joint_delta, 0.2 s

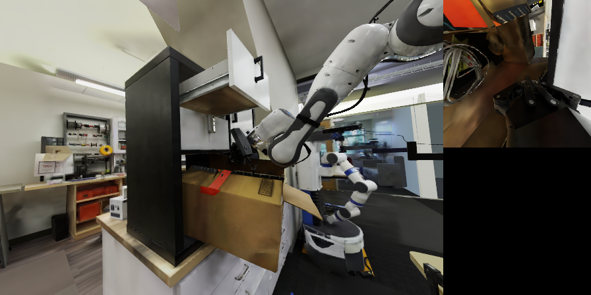R joints 25 18 -35 -122 -13 198 118, 756 -80 334, 85 -16 -50, 47 -19 86, 0. Camera 380 524 370, 57 -82 5, -82 -57 -5

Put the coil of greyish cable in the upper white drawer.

R464520534514490492507499
